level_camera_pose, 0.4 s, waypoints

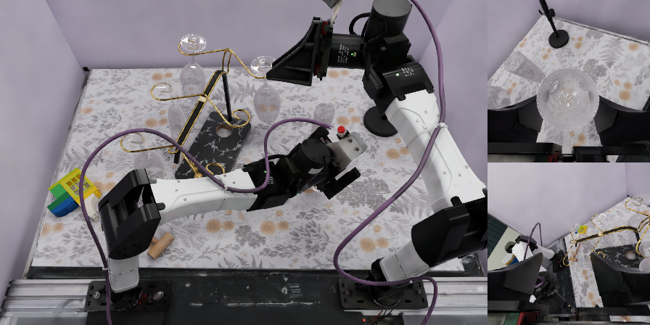R 49 488 503, -98 3 18, 17 55 82, 91. L 190 734 443, 72 37 58, 54 21 -81, 76. Camera 940, -2 85 52, 100 2 0
R512622376402503518517555582091 L547684361572537558554521419076

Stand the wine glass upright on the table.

R512622377402503519517555582092 L551690365564547561568503427036
